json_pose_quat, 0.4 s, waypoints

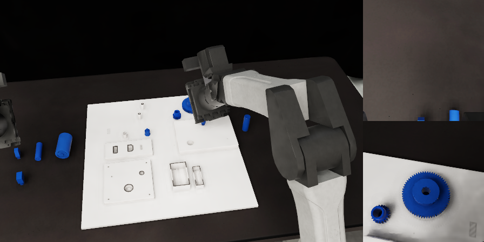R 523 -158 37, 64 11 -76, 18 -98 0, 32. L 481 309 76, 71 9 -70, 12 -99 0, 26. Camera -121 10 706, 69 -12 -71, -16 -99 0
{"right": {"position": [0.523, -0.158, 0.037], "rotation": [0.030, -0.935, -0.085, -0.343], "gripper": 0.032}, "left": {"position": [0.481, 0.309, 0.076], "rotation": [0.024, -0.919, -0.057, -0.389], "gripper": 0.026}}

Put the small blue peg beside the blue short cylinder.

{"right": {"rotation": [0.030, -0.935, -0.083, -0.343], "gripper": 0.030}, "left": {"position": [0.482, 0.310, 0.074]}}
